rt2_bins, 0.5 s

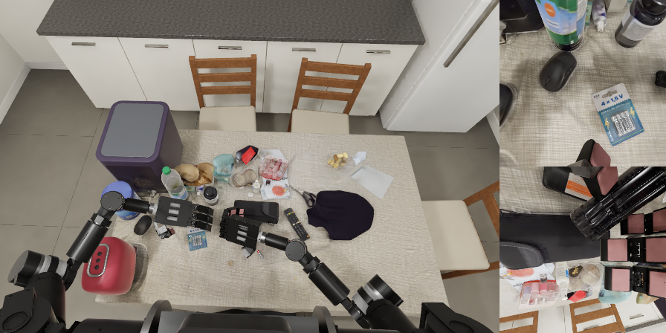R 443 40 113, -14 50 -86, 87 47 13, 29, tips -27 91 160, -23 139 167, -41 136 122, -38 157 98. L 425 301 132, -70 -25 -67, -66 59 47, 115, tips -31 -93 163, 50 -213 208, 42 -241 185, 42 -259 153. Camera 79 -17 1371, 47 1 -88, 3 -100 0

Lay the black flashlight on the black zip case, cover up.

0 146 119 127 128 128 114 195 128 128 128 128 128 128 128 128 128 128 128 128 128 128 128 128 128 128 16 128 128 128 128 128 128 128 128 128 128 128 128
